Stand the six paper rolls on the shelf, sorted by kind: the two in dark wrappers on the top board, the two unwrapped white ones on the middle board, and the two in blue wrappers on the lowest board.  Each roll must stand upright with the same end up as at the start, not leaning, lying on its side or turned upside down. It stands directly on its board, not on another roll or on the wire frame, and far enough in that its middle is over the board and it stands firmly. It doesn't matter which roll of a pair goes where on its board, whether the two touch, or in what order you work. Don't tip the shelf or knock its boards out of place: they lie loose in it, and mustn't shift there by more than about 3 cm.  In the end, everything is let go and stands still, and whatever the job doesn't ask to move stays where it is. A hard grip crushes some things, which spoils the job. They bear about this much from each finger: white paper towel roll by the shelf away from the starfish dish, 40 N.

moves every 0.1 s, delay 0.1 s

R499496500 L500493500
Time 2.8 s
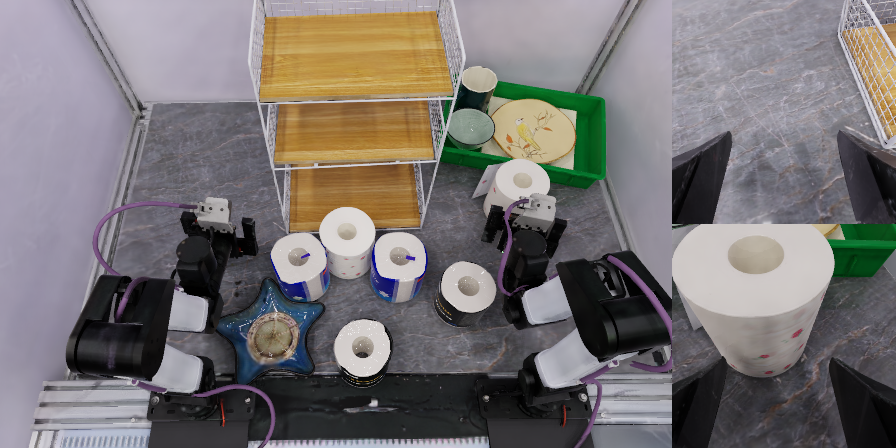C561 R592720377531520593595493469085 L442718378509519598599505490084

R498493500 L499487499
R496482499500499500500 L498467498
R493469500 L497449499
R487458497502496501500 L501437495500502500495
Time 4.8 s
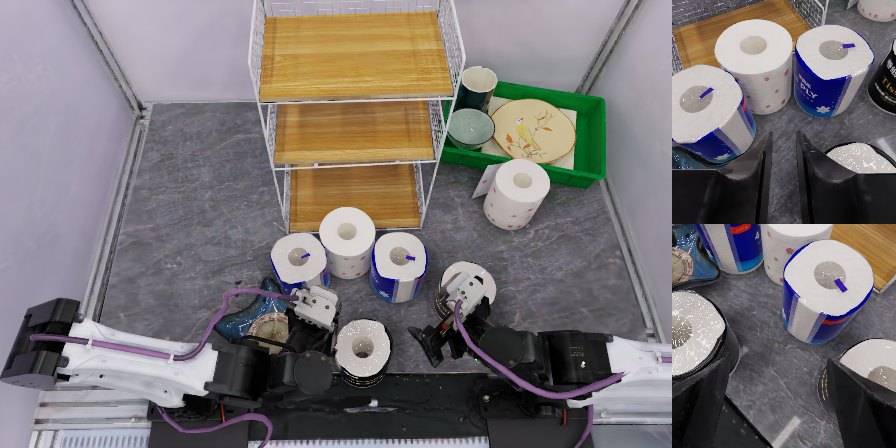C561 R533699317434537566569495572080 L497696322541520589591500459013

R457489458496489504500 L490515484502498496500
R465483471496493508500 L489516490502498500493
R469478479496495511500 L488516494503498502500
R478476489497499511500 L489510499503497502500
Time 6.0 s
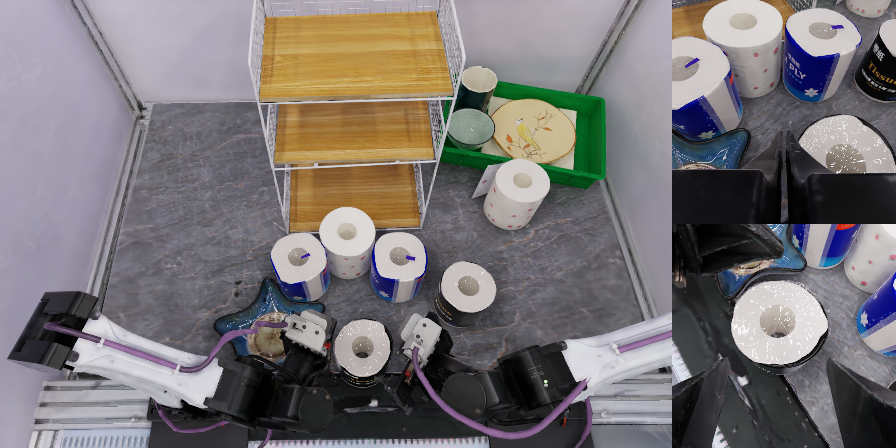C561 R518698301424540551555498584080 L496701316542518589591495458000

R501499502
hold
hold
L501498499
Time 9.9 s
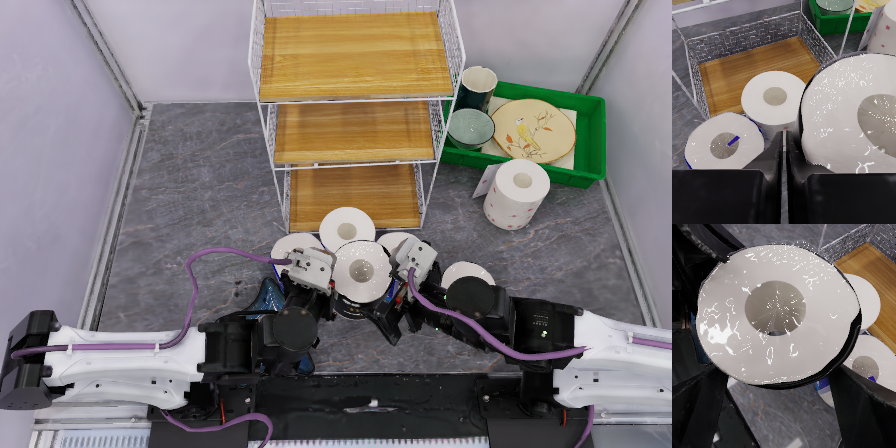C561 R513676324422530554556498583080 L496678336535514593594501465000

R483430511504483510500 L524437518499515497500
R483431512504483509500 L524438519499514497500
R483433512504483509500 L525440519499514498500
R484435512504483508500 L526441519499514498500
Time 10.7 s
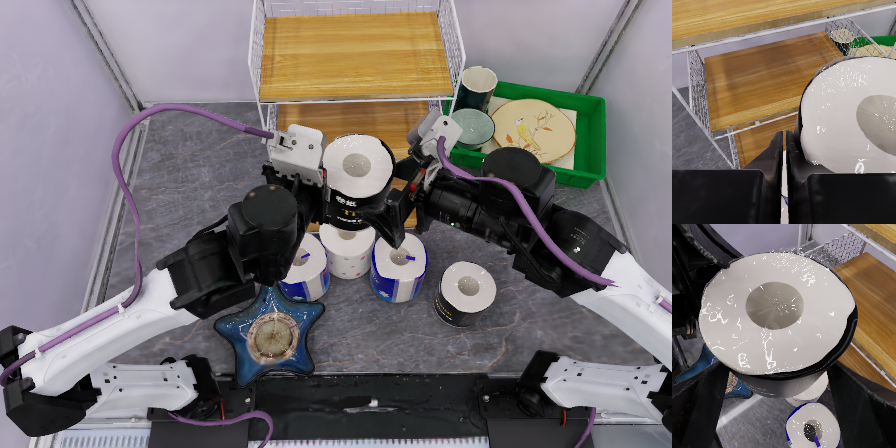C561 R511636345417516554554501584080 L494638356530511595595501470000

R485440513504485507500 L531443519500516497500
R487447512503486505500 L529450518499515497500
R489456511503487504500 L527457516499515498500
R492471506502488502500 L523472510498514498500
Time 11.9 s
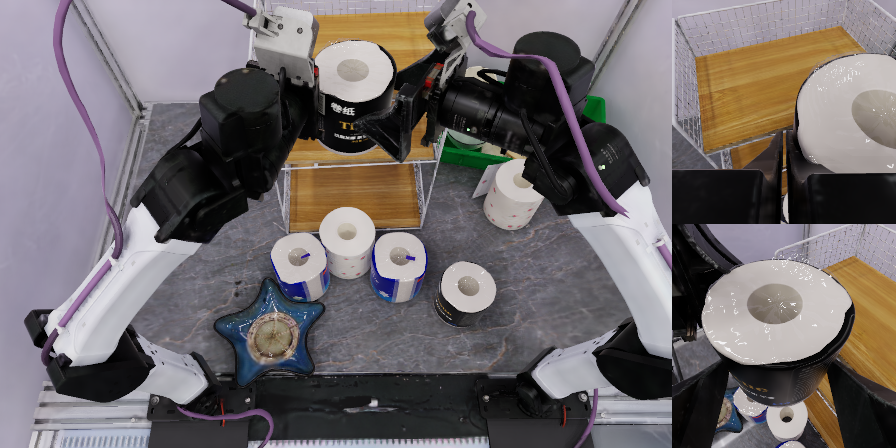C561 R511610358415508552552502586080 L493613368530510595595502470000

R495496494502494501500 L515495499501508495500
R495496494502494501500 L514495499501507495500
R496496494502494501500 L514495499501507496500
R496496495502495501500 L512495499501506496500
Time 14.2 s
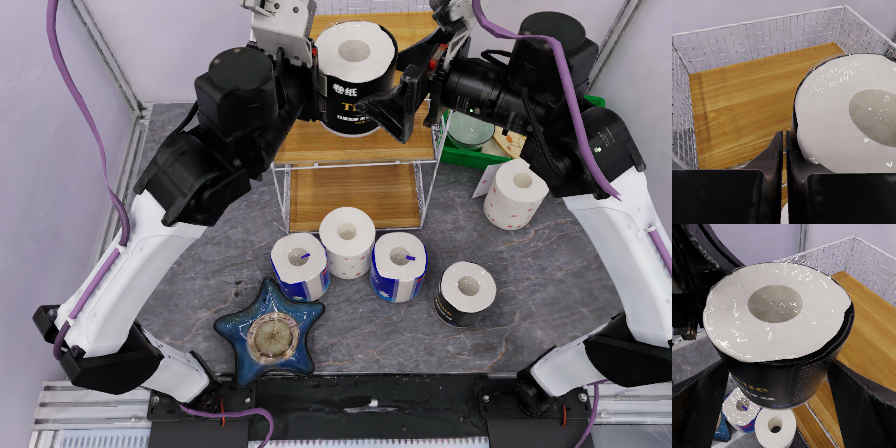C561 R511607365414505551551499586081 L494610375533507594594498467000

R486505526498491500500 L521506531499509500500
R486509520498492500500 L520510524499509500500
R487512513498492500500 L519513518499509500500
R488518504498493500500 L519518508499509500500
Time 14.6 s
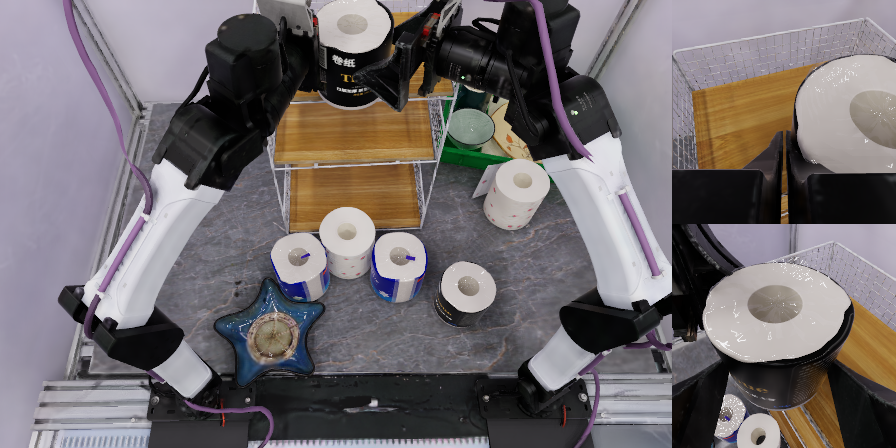C561 R511608377414505551551499586081 L494611387532507595595498468000

R489521498498494501495 L518521502500509500500
R489527495498494500495 L515525497499508500500
R491525491498495500500 L512522492499509500500
R495516492500497501506 L503509487501508500500
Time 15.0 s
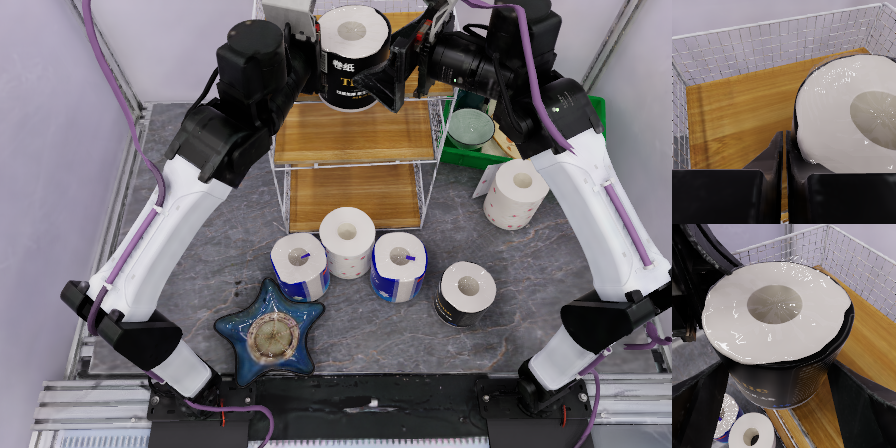C561 R511615381414506551551500586080 L494618391531508595595498469000

R499518497498501500500 L494508486499507501500
R502519504496507499500 L484504486499503502500
R506521511495514499500 L474501485498499503500
R509522516494523498500 L470499480498497503500
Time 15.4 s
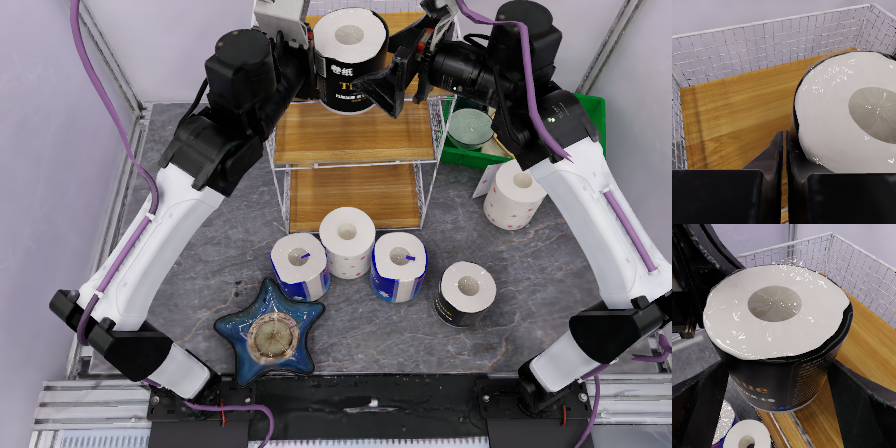C561 R510615380413501550550497587080 L493618390537506593593496464000

R512523521493531498500 L468499476498495504500
R513525523491537498500 L470500470498495504500
R515526526491542498500 L473502466498496504500
R515528531491543498500 L475504463498496504500
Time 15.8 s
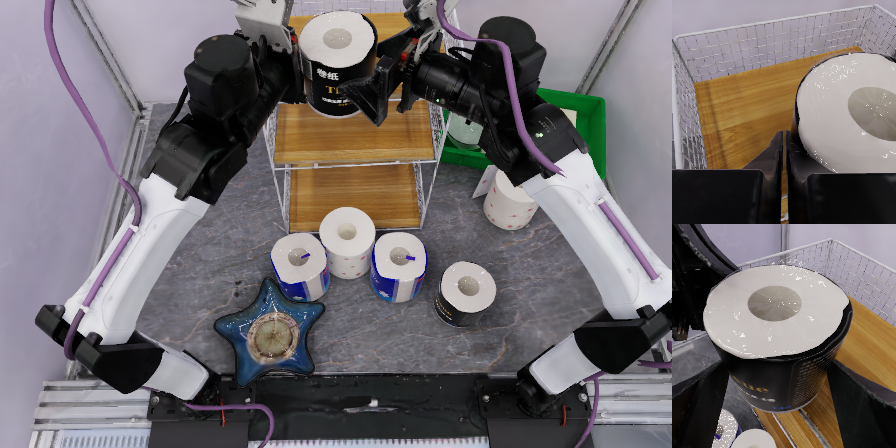C561 R505615377418499557557496582080 L488617387536505593593496464000

R515528535492543497500 L478504460497497504500
R510530540492539497500 L478507459497497505500
R504531544492535496500 L476510460496496505500
R501532547492531495500 L469516463495494506500
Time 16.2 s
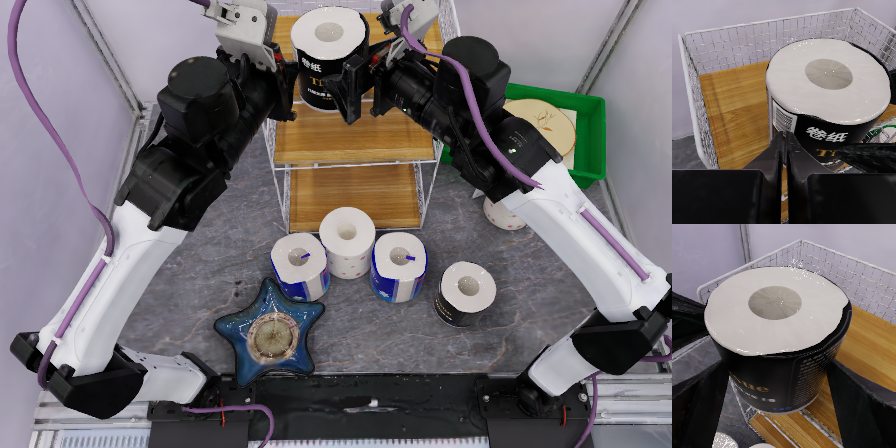C561 R501615380433498574574499567079 L486613376540501592592495460000

R502533549491528494500 L462517466494490507500
R506525546493526495514 L459518469494489507500
R510516540494525496500 L460518471494488507500
R516512527495522497500 L461520479494487508500
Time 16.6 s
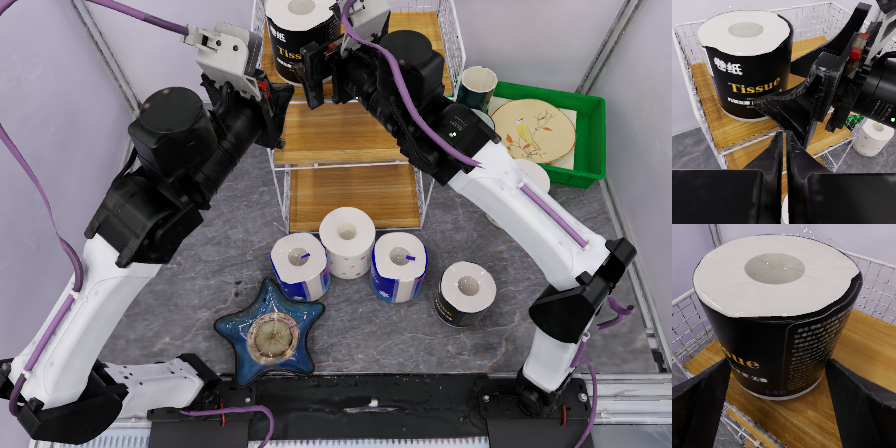C561 R492621392443501582582499557081 L484612365545500589589494455000

R519510517495519497494 L463522486494486509500
R528507498495516497500 L467523494494486509500
R533502485495514497500 L470524499494486509500
R538499472495513497506 L471523501494486509500
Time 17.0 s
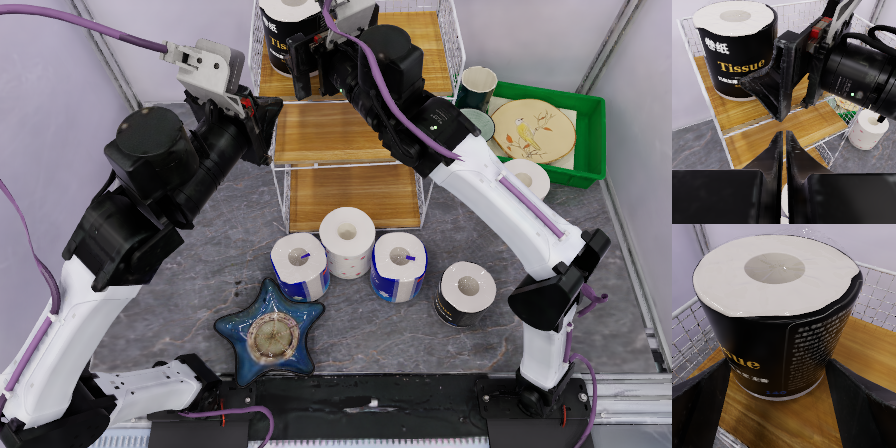C561 R490621395447501585585499553078 L482612359545500589589494455000

R545493461495512498506 L472521501495486508500
R547490466496513498505 L472519501495486508500
R547491475497514499500 L472519501495486508500
R540502492496515497500 L473515501496487507500
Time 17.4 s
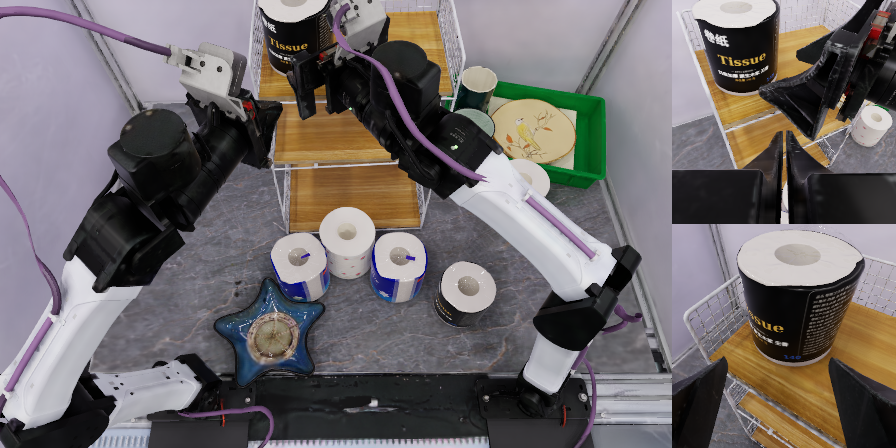C561 R493616383445500584584499555084 L481614359544502590590494456000

R532517502493515495500 L477512502497489506500
R526522508493515494500 L483510503498491505500
R525523509493514494500 L488508505498493504500
R525522509493514494500 L492505505499495503500
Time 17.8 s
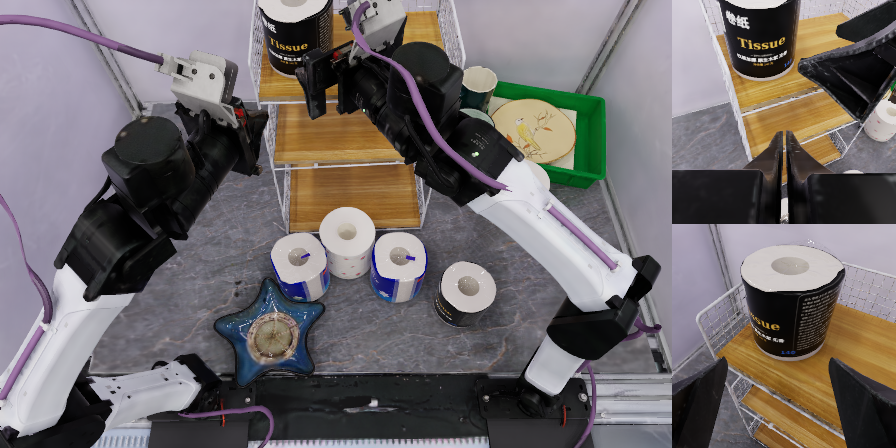C561 R496612380446498584584500554084 L476616358538506592593496462000

R525522509493514495500 L496502504500497502500
R524519508494513495500 L498499503
R522513506496512496500 L500498503
R520503504498510498500 L501498502
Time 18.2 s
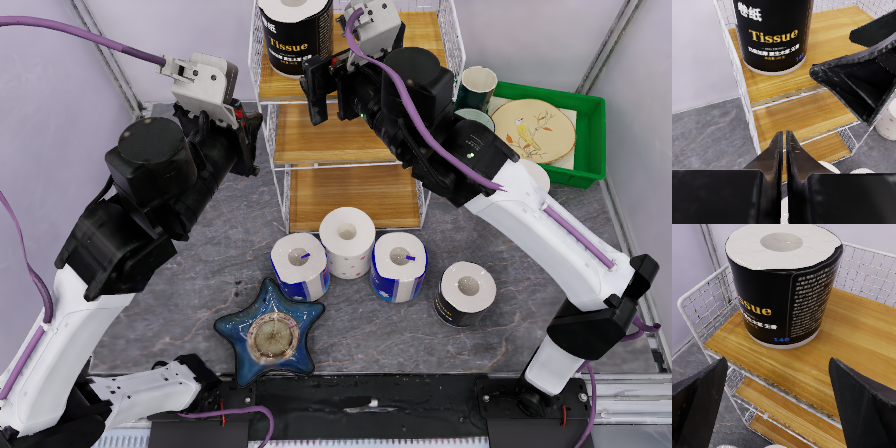C561 R497618381450505586586499551084 L474618359534508594594499466000

R516496502500508500500 L502498501
R512493501501505501500 L502497500
R507493501501503502500 L501497499
R502496501 L500497500
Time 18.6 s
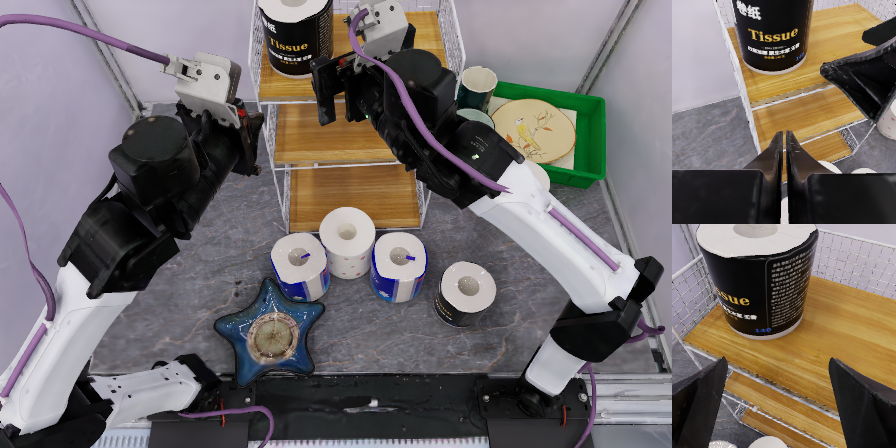C561 R501619381456507589590498544084 L475618359534509594594499466000

R499499502 L500497500
R498499502 L501497499
R497500501 L502497499
R497499501 L501497499
R497499501 L500497500
R498500501 L500497500
R498499501 L500497499
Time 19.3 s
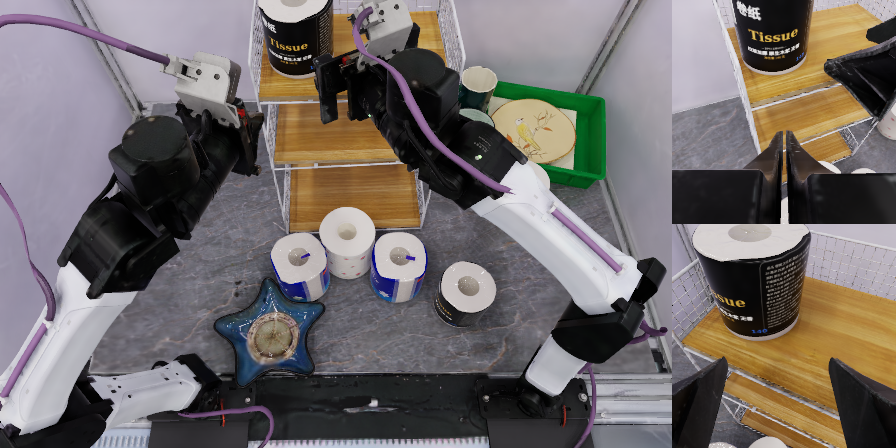C561 R502618381457506590590499543084 L475618359534509594594499466000

R498499501 L500498499
R498499501
R498499501
R498499501
R498500502
R504501497500499500500 L505504498500500500514
R509504493499498500500 L510510496500501500506
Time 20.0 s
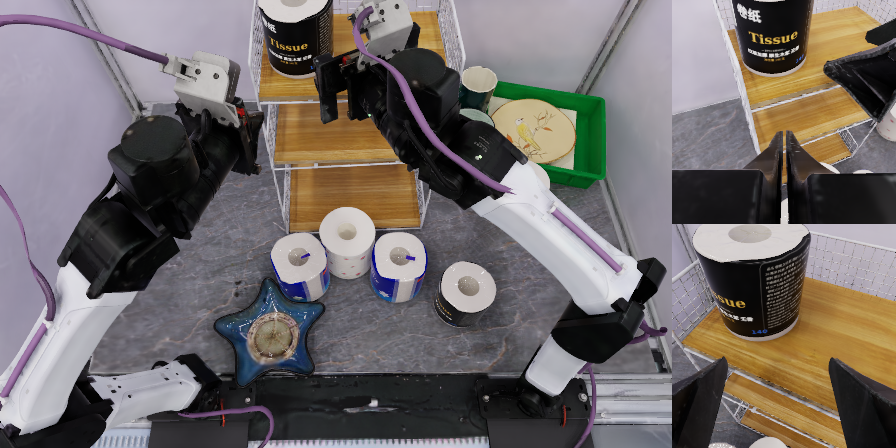C561 R502618381457506590590499543084 L475617359534508594594499466000

R521508482497497499491 L523523492500502500508
R534511471496495499491 L534536488499503501500
R549512458495494500483 L546548485499502501513
R557515450494492500489 L551552484499501500510
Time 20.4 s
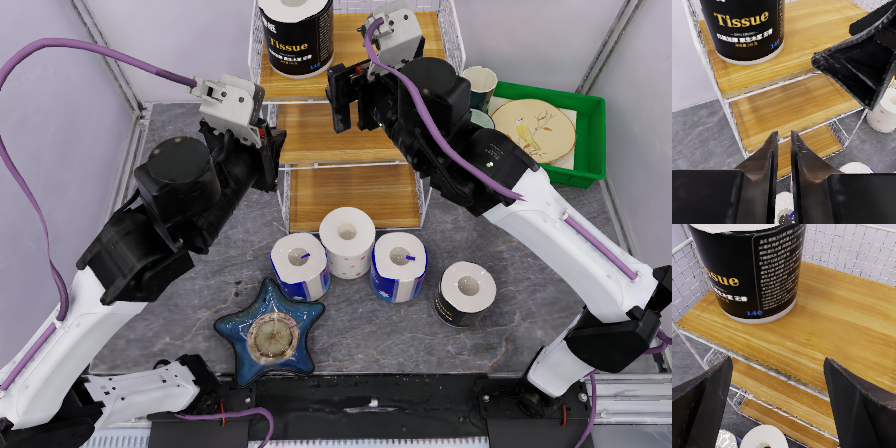C561 R507621378454509589589499546074 L483625356540509591592500460009

R557530452493492499483 L552553483500500498515
R552545459491491497490 L550550484501499496509
R544569472489490495485 L548547485501498495514
R537584482488489494491 L548546485501498495509
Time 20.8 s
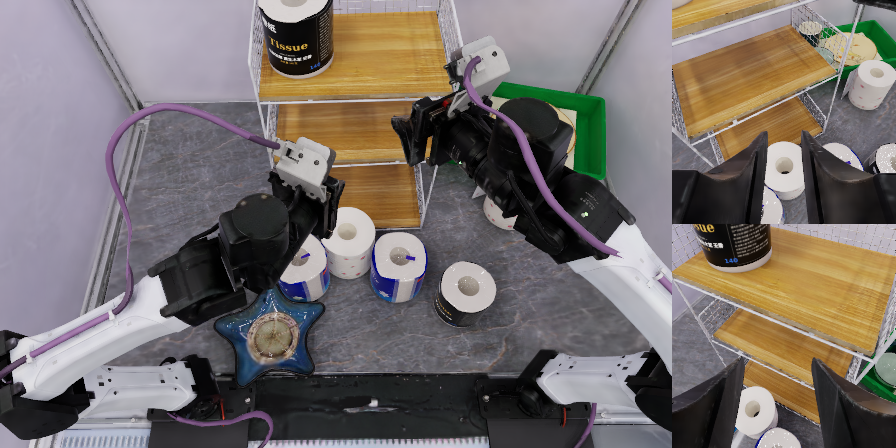C561 R527625364450510586587503550054 L500644349546512588589503454026

R532593488488488495485 L547545484500499496514
R528589489491487497491 L547544483500499495509
R526580488494486499485 L546545482500500495514
R525575487497485499491 L546547480500500496508
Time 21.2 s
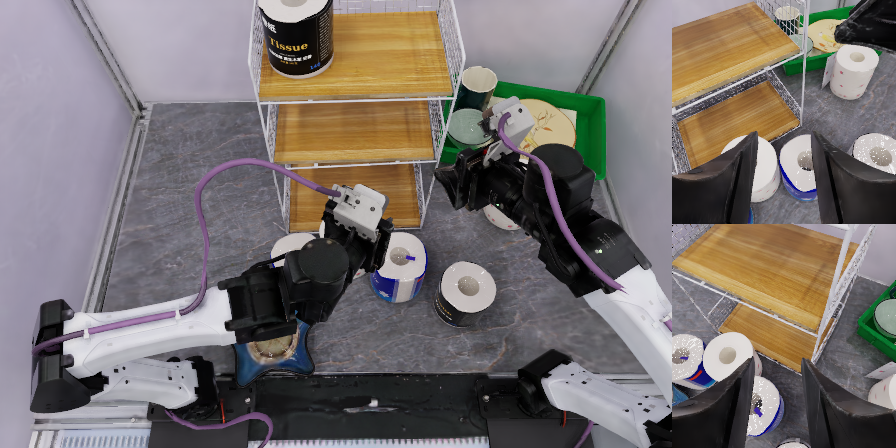C561 R543654362448526581585507552037 L516659343549511587587504451042

R525570485498484498484 L547550478499501496514
R526570482498483498490 L549551476499501496509
R527568477498482497483 L551555474499502496516
R527567472498482496489 L551558472499502497510
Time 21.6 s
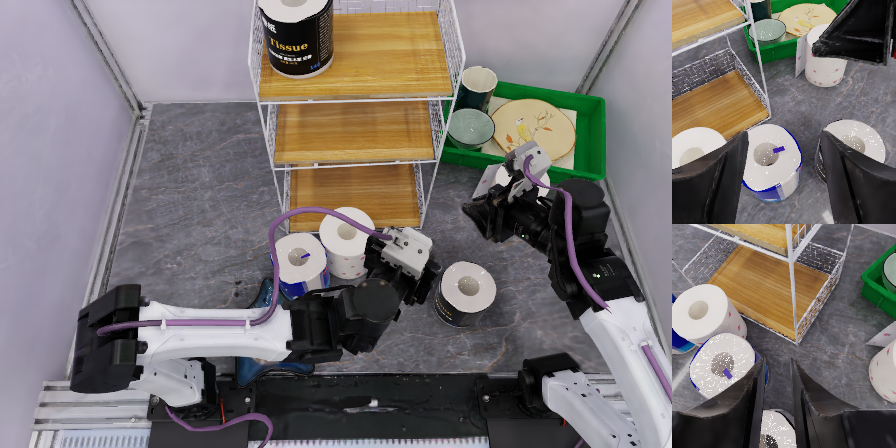C561 R556677359444532576582511556019 L533675336552512584585504447058

R522560470498481496489 L546554474499502497513
R517555469498481497500 L541547476499502496507
R508546472497483498492 L530529482499501494508
R502539474496485499500 L524514487499500493500
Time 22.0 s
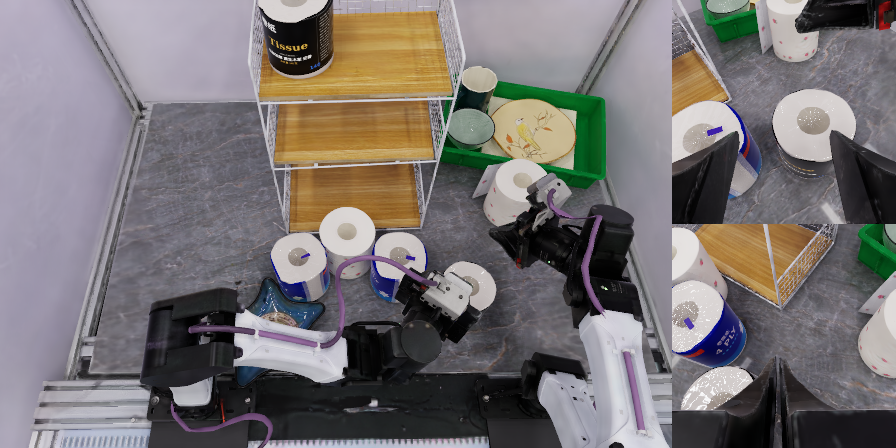C561 R568692355440534572579509561001 L547696329556514581582507443072

R494529478496487500500 L515500492499499493500
R492521482496490501500 L509495495499498494500
R491518485496492501500 L504497496499498496500
R491516486496494502500 L502500496
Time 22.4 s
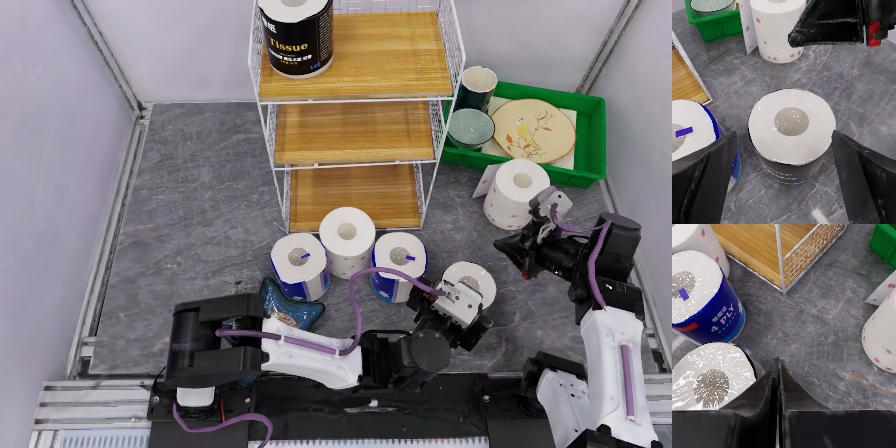C561 R569697352435535568574507567000 L551697327557512581581503442075

R492516487495495502500 L502502495
R493516487495496502500 L501503496
R494514489495497502500 L501503496
R496508493497498502500 L500503498
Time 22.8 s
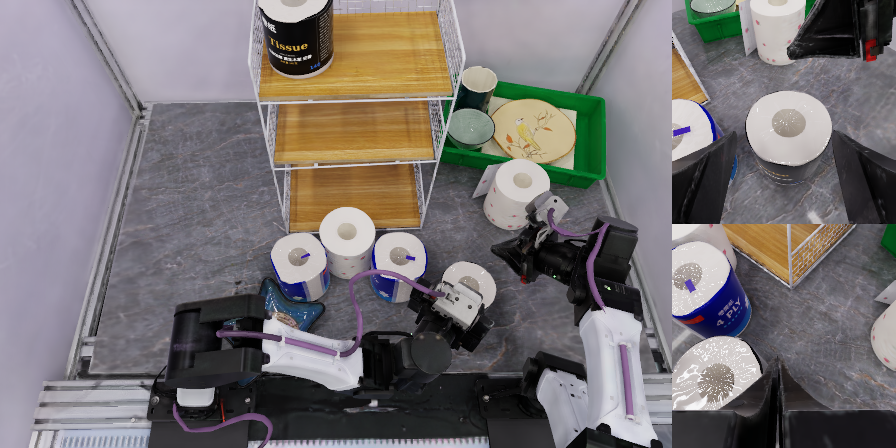C561 R568699350433536565572508569000 L552697326557511581582501442075

R498503497 L500502500
hold
hold
L500502500
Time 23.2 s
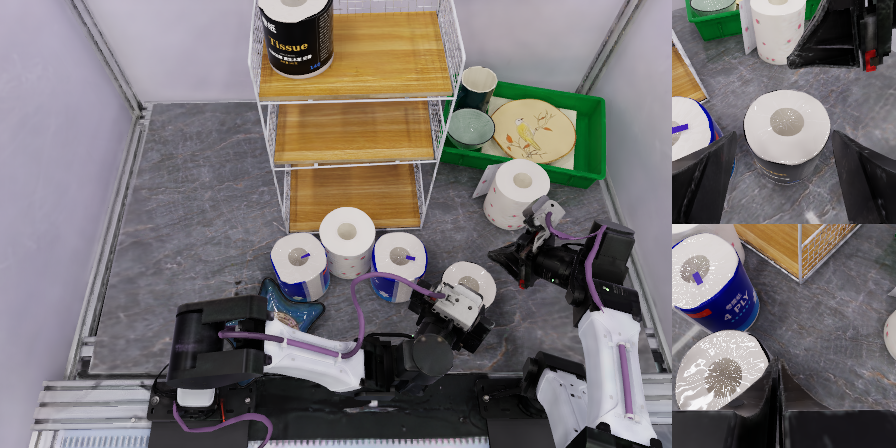C561 R567701349431537563570511570000 L552697326556511582582500443075

L499502500
L499502500
L499502500
hold
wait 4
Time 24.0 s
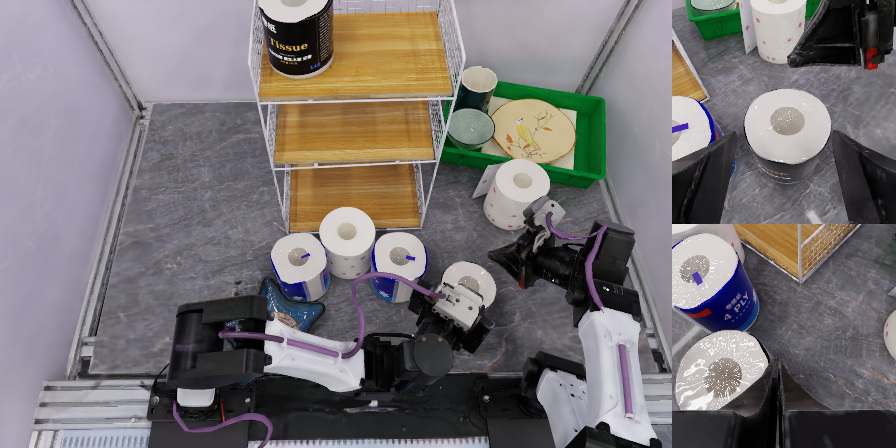C561 R567701348431537563570511570000 L552697326556511582582501443075

hold
R500504500 L500505500
R500508500 L500509500
R500518500 L500520499
R501525501 L500529499
R502534502 L500540498
R502538503503500498500 L499545498
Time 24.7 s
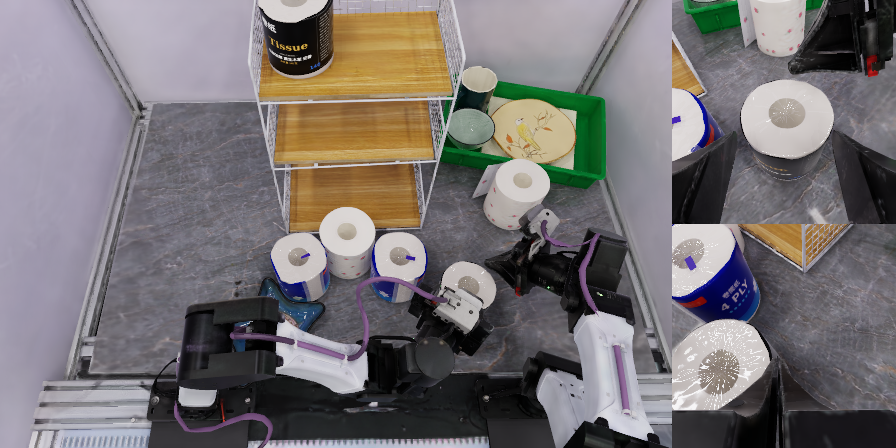C561 R567708347431538562570513570000 L552703326556513582582502443075

R502536504504500498500 L500541499
R500531505505500498500 L501534500500500496500
R498520506507500497500 L504520503500500494500
R495512506507500497500 L506511505500500494500
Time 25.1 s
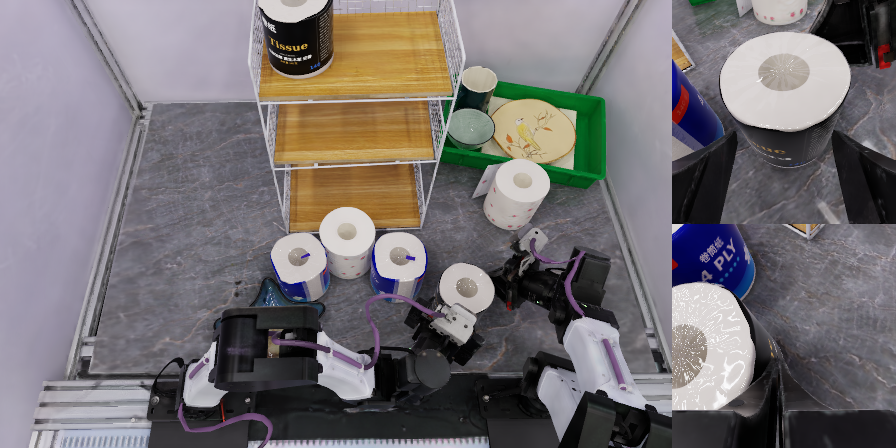C561 R567722345431539561570516569000 L552719326556515582582506443075

R493503505506500498500 L507502507500501494500
R490498503503500499500 L509496509500501494500
R489496500501500501500 L511491509500502493500
R487496496499498503500 L513488508500503493500
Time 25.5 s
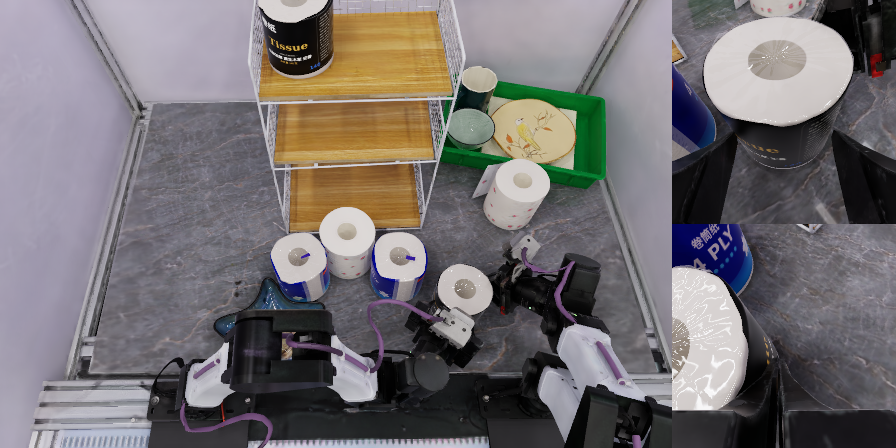C561 R565725345432538562570512570000 L553722326556514582582504443075

R486492493497496504500 L514482507500503493500
R485488490496495505500 L515476505499504492500
R485477490496494506500 L516464503499504492500
R485466490496494507500 L516452501500505492500
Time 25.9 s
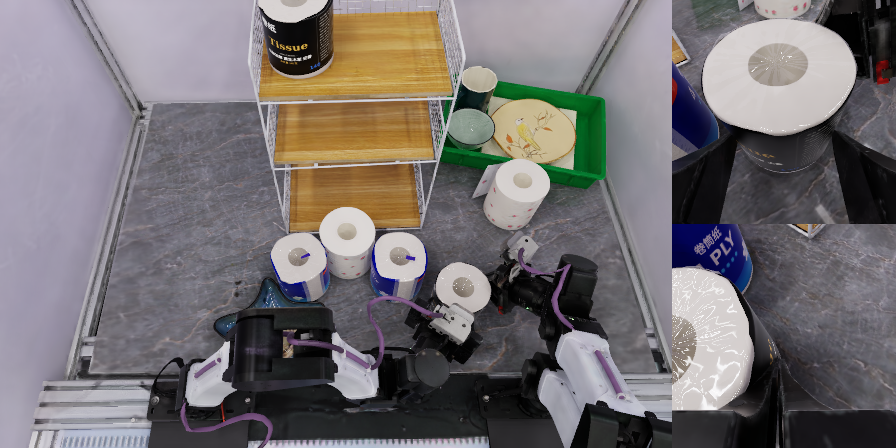C561 R565724345433538564572510569000 L553722328554514583583505444076

R485451492494495508500 L516434500500506492500
R486443491492496508500 L516420499500506491500
R484437492492499508500 L512410500500508491500
R483435493491501508500 L507409501500510493500
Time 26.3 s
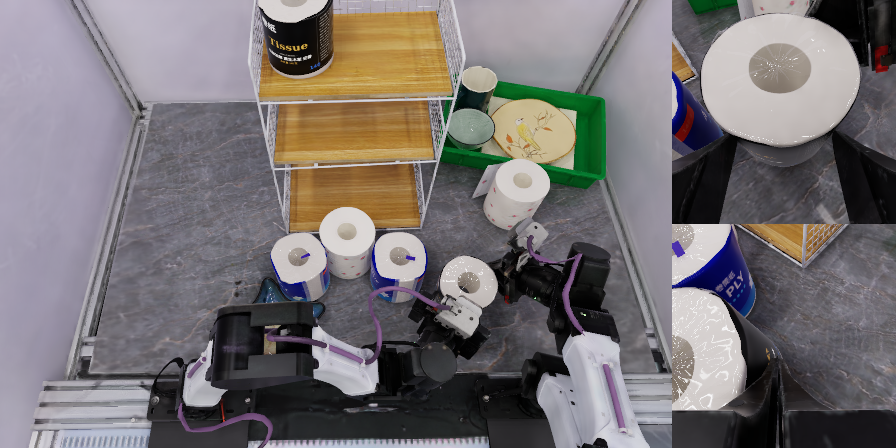C561 R565709347434535566572507569000 L554711328555514583583504444076

R478438498492504508500 L498414504501513495500
R476438503494508508500 L493417505501517495500
R471438508498509508500 L488420507501519495500
R469436511500510508500 L485421508501521494500
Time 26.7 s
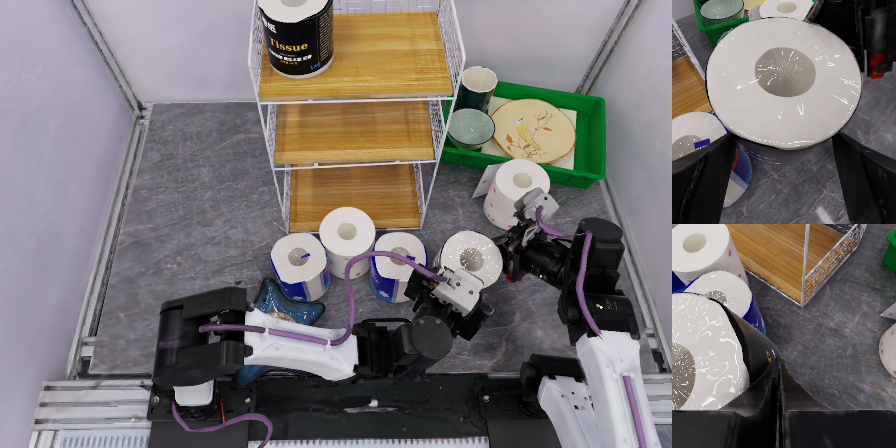C561 R560689350436533570575507566000 L549690331557513581581505442076

R466435512502509508500 L483421507501522493500
R465434514503509508500 L482421506501522492500
R464432514505508508500 L483421505502522491500
R464428515507508508500 L484419504502523491500
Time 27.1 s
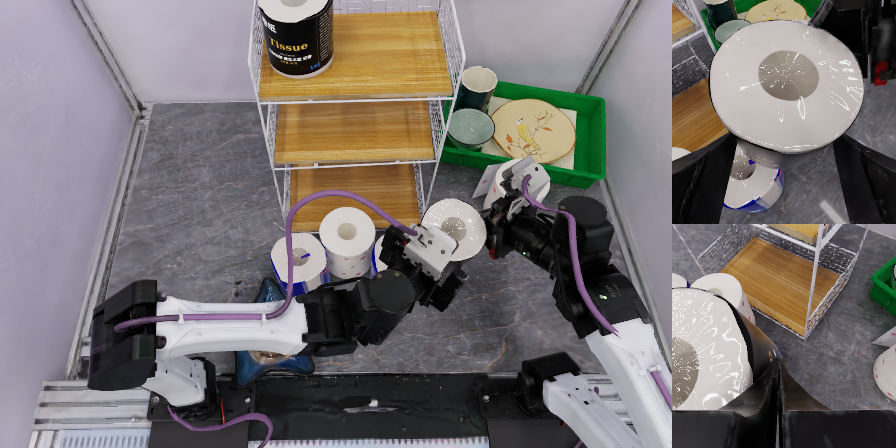C561 R551672354441529576580506560000 L538672337564515575576505435076

R464425514508508508500 L485417502502523490500
R462425513509507508500 L485416501502524490500
R461426511509506507500 L484417499503524490500
R461428510508506507500 L485419498503525491500
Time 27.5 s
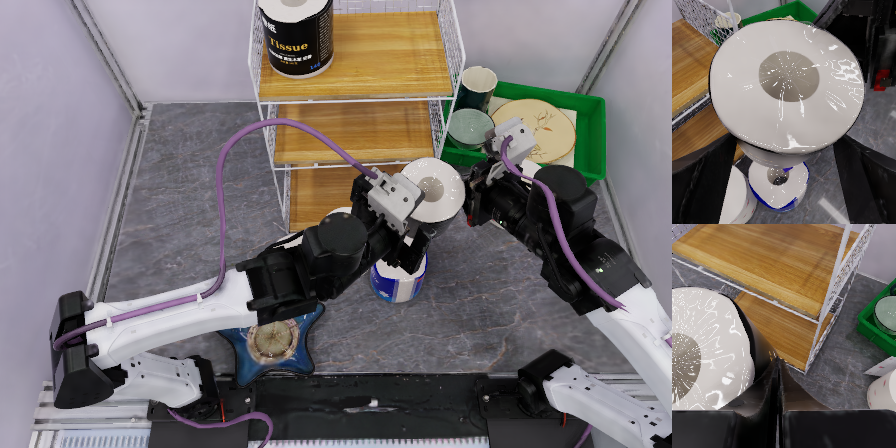C561 R541653360448522583585503553000 L527654344570515570570503429076

R460430509508505506500 L485421497503525491500
R459432509507505506500 L486422495503526491500
R457434507507503505500 L485423495504526491500
R455438507506503504500 L485423494504526491500
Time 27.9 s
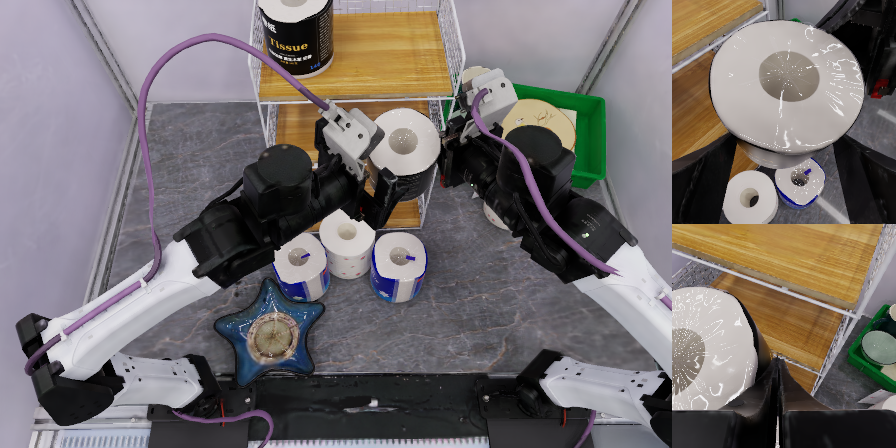C561 R531633366455513588589500545000 L516635351575514565565500424077

R459444505506502503500 L488430494504524492500
R463453504505501502500 L490439495504522493500
R471468501503499501500 L494456494504518495500
R478479499 L497467493504515496500
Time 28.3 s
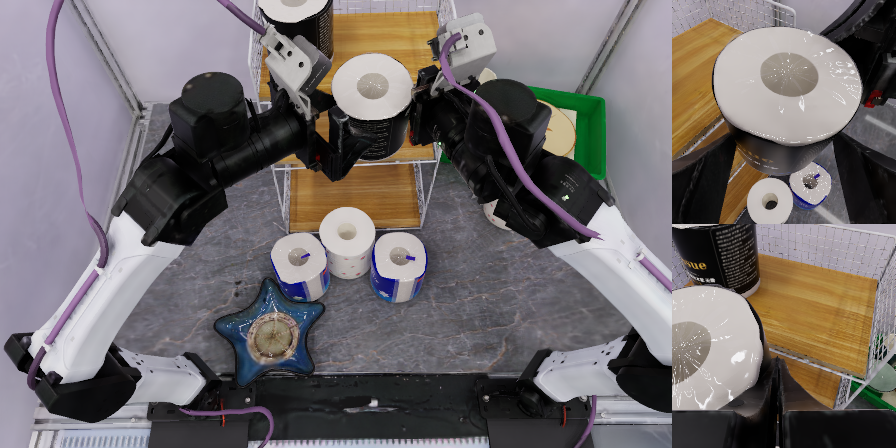C561 R521615370460505592592500540000 L505616357580510560560498420077

R485489496501497500500 L502478491504512497500
R490492494 L504482491505510497500
R492494493 L506484490506509496500
R492493493 L506484490506509496500
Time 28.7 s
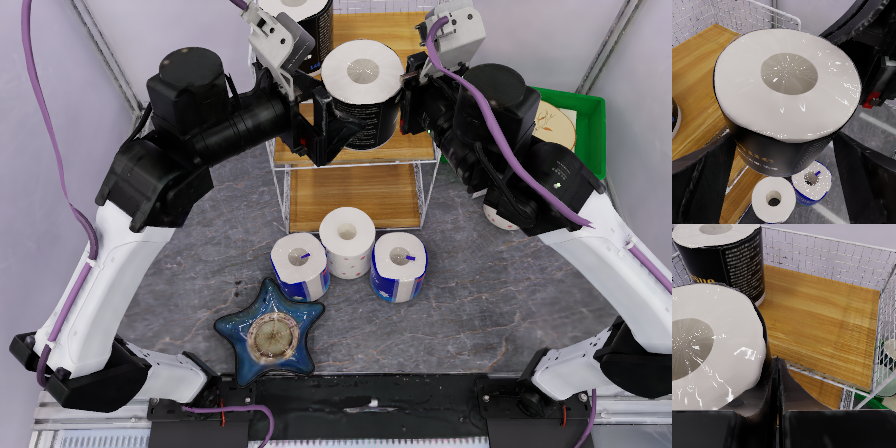C561 R519613371461505592592500539000 L503613358581511558558496419077

R492492493 L507483490506508496500
R492493493 L507483490506508496500
R492492493501498501500 L507483490507508496500
R492492493501498501500 L507483491507508496500
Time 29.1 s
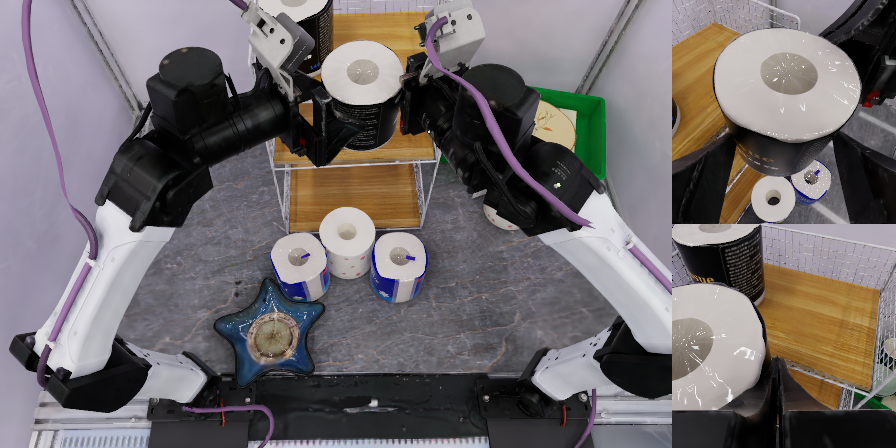C561 R519613371461506592592499539000 L503613358581511557558496419077

R492492493501497501500 L507483491507508496500
R492493495501497502500 L506483492506507496500
R492496497501497502500 L505486493505506496500
R492499498500497501500 L505489494504505496500
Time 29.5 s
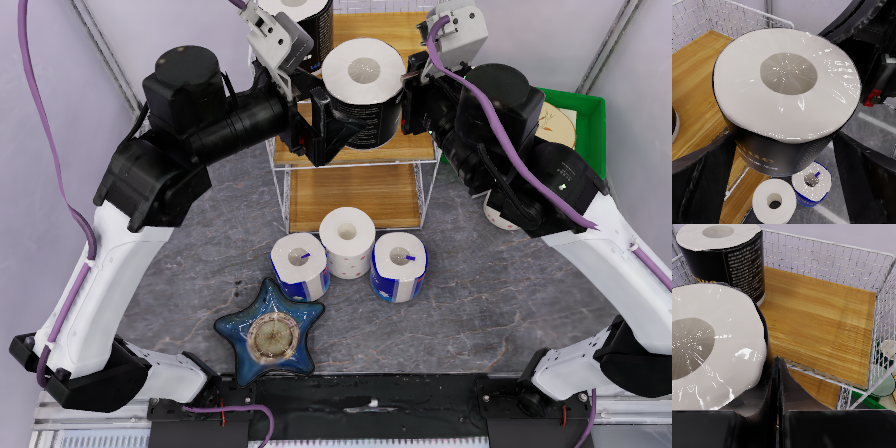C561 R519611370461505592592499539000 L503611357583509555556498417077

R492501500 L505492495502504497500
R492502500 L505494495502504497500
R492505500 L504496495501503498500
R491506501 L504498495500503499500
